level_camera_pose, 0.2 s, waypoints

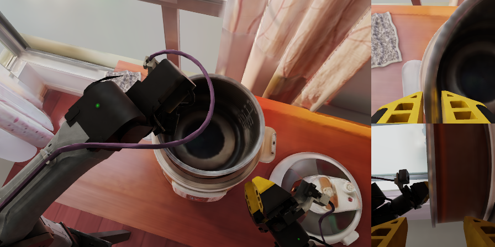R 140 550 73, -53 0 85, -5 100 -3, 48. L -56 536 233, 10 87 48, 97 2 -24, 12. Camera 833, 0 94 35, 100 0 0
R535637268447500585495600497048 L486634308510587548597502476012

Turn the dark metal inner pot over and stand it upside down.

R535636270448498585494600498048 L487634309511587549597500478000
